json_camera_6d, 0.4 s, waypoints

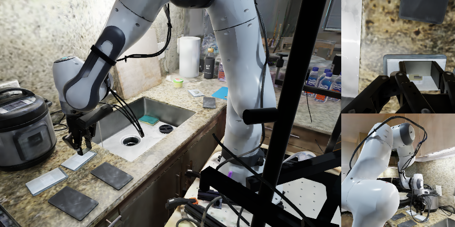R -324 135 848, 0 89 46, -45 42 -79, 41. Camera 577, 0 -88 -47
{"arm": {"position": [-0.324, 0.135, 0.848], "rotation": [0.895, 0.209, -0.393, -0.445, 0.415, -0.793], "gripper": 0.041}}

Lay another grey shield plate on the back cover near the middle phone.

{"arm": {"position": [-0.356, 0.147, 0.866], "rotation": [0.896, 0.206, -0.393, -0.444, 0.415, -0.794], "gripper": 0.026}}
